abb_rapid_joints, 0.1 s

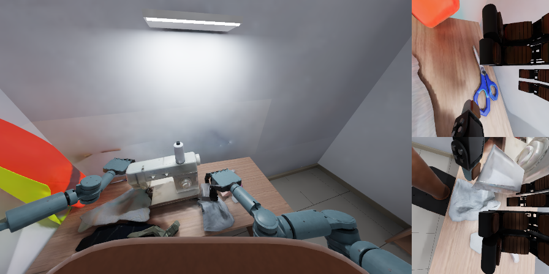R joints 141 -84 -7 98 -24 -71 -87, 383 -33 163, -28 14 -95, -96 0 28, 77, tips -68 -61 115, -101 -165 116, -65 -153 116, -14 -82 62, 5 -92 52. L joints -140 -40 -14 78 36 -37 85, 566 528 79, -12 20 -97, 89 45 -2, 98, tips -75 61 115, -98 173 112, -73 185 109, -12 82 59, 8 92 54. Torso joints 136. Base. Camera 54 0 711, 84 0 -55, 0 -100 -1
T_ROB_R: MoveAbsJ [140.9,-84.3,-6.6,98.5,-23.5,-71.0,-86.6], vmax, fine, tool0;
T_ROB_R: g_MoveTo 77.3;
T_ROB_R: Set_thumb [-67.9,-61.4,114.7];
T_ROB_R: Set_index [-101.2,-165.1,116.3];
T_ROB_R: Set_middle [-65.0,-152.8,116.1];
T_ROB_R: Set_ring [-14.1,-81.5,61.5];
T_ROB_R: Set_little [5.4,-91.8,52.3];
T_ROB_L: MoveAbsJ [-139.6,-40.1,-13.8,78.0,36.0,-37.0,84.5], vmax, fine, tool0;
T_ROB_L: g_MoveTo 98.4;
T_ROB_L: Set_thumb [-75.4,61.4,115.5];
T_ROB_L: Set_index [-97.8,172.6,111.7];
T_ROB_L: Set_middle [-73.5,184.6,108.6];
T_ROB_L: Set_ring [-12.1,81.7,59.3];
T_ROB_L: Set_little [8.3,92.1,54.2];
Set_torso [136.0];
Set_base [0.0,0.0,0.0];

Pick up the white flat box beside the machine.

T_ROB_R: MoveAbsJ [143.5,-88.6,-9.7,103.3,-15.2,-78.3,-89.3], vmax, fine, tool0;
T_ROB_R: g_MoveTo 72.0;
T_ROB_R: Set_index [-101.3,-165.2,116.2];
T_ROB_R: Set_ring [-14.1,-81.6,61.7];
T_ROB_R: Set_little [5.4,-92.0,52.8];
T_ROB_L: g_MoveTo 101.5;
T_ROB_L: Set_thumb [-75.1,61.6,115.3];
T_ROB_L: Set_index [-97.6,172.2,111.8];
T_ROB_L: Set_middle [-73.3,184.3,108.7];
T_ROB_L: Set_ring [-12.1,81.6,59.0];
T_ROB_L: Set_little [8.3,91.9,53.8];
Set_base [-0.2,0.0,0.0];
